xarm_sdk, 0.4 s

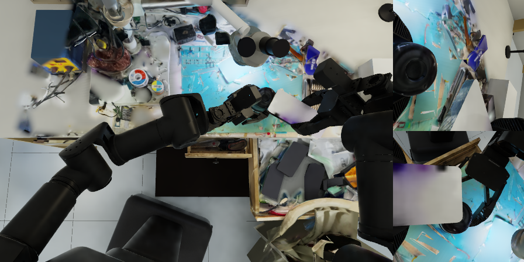R 560 -258 142, -14 39 -91, 96 -18 -23, 80. L 606 -166 40, 62 -58 -52, -68 -73 0, 68. Camera 314 -31 849, 15 4 -99, 35 -94 2
right.set_servo_cartesian([560.0, -257.9, 142.5, -166.0, -20.1, 74.5])
right.set_gripper_position(719)
left.set_servo_cartesian([606.3, -166.4, 39.7, 179.8, -58.5, -42.7])
left.set_gripper_position(610)

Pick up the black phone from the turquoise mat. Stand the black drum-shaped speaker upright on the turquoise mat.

right.set_servo_cartesian([560.3, -258.6, 142.2, -166.1, -20.0, 74.5])
right.set_gripper_position(351)
left.set_servo_cartesian([605.5, -168.9, 36.2, 179.9, -58.6, -43.2])
left.set_gripper_position(782)
